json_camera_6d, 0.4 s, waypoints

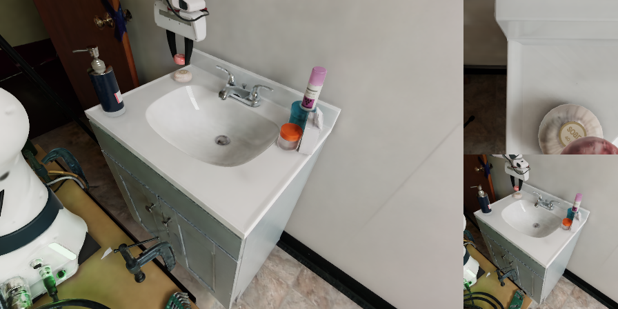R -178 -340 829, -8 70 71, 79 48 -38, 50. Camera 453, 5 -70 -72
{"arm": {"position": [-0.178, -0.340, 0.829], "rotation": [0.606, -0.531, 0.592, 0.791, 0.481, -0.378], "gripper": 0.050}}

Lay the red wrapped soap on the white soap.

{"arm": {"position": [-0.181, -0.329, 0.857], "rotation": [0.625, -0.534, 0.569, 0.779, 0.474, -0.410], "gripper": 0.009}}
